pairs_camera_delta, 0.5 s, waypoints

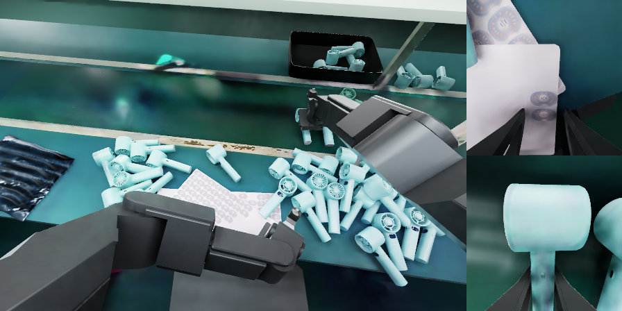R 276 -107 791, -1 26 96, 100 0 1, 22. L 110 262 587, 0 49 87, 81 51 -29, 45. Base. Camera 657, 0 -50 -87

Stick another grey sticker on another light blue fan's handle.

R: position x=-3 y=+2 z=+0 rotation rx=-0.2 ry=+0.1 rz=-0.1 grip=-22 | L: position x=+0 y=+2 z=+0 rotation rx=-0.9 ry=+0.0 rz=+0.1 grip=-1 | base forward=+0 left=+0 turn_left=+0.0
